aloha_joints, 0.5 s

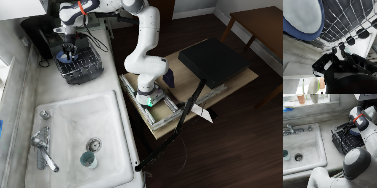R joints -127 38 76 -113 -4 116 -92, 376 -416 187, 37 43 -82, -69 72 6, 34. Camera 336 534 922, -28 -49 -82, -87 49 0
[-2.213, 0.665, 1.325, -1.971, -0.066, 2.028, -1.607, 0.39]

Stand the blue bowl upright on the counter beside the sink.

[-2.150, 0.681, 1.204, -1.817, -0.128, 1.987, -1.604, 0.39]
